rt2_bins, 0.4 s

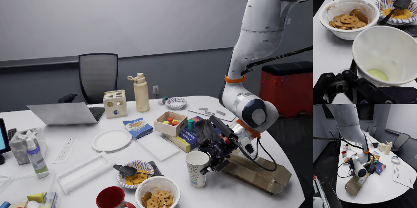R 447 157 78, 32 78 -53, 92 -38 -1, 81. Camera 14 595 618, 77 -49 -41, -57 -82 -8

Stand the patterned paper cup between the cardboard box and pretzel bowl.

0 128 128 128 128 128 128 21
